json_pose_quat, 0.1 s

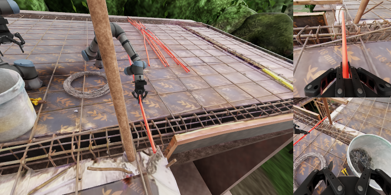R 371 -404 426, 49 2 -87, 0 -100 -2, 88. L 833 167 66, 52 -35 -78, -56 -83 0, 21. Camera 1401 -472 796, -49 61 -62, 72 68 10
{"right": {"position": [0.371, -0.404, 0.426], "rotation": [0.012, -0.967, 0.002, -0.255], "gripper": 0.088}, "left": {"position": [0.833, 0.167, 0.066], "rotation": [0.096, 0.902, -0.278, 0.316], "gripper": 0.021}}

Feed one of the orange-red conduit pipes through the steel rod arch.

{"left": {"position": [0.849, 0.156, 0.066], "rotation": [0.096, 0.902, -0.278, 0.317], "gripper": 0.000}}
